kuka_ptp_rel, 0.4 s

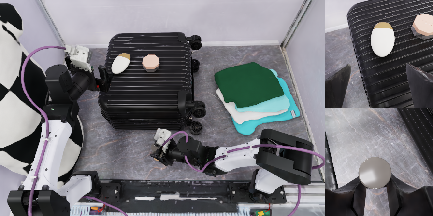R joints 70 89 28 42 0 0, 137 74 94, 32 89 -33, 94 -34 0, 29. L joints 2 59 54 -8 21 5, 355 256 306, 91 -34 -23, -35 -94 1, 86. Camera -171 5 969, 49 4 -87, 1 -100 -4

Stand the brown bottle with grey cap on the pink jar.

R: PTP_REL {A1 0.07, A2 -4.34, A3 3.41, A4 -7.73, A5 0.07, A6 0.08}
R: GRIP(0.0)
L: GRIP(86.0)
